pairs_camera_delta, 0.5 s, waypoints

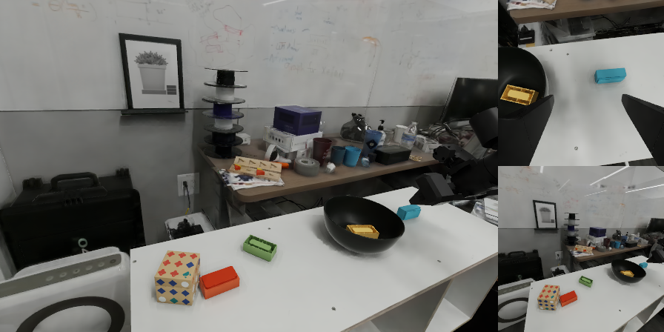R 416 77 561, -25 49 84, 95 -5 31, 84. Camera 371, 7 -92 -40

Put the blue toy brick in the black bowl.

position x=+50 y=+26 z=+55 rotation rx=+6.5 ry=-3.5 rz=-0.2 grip=+2
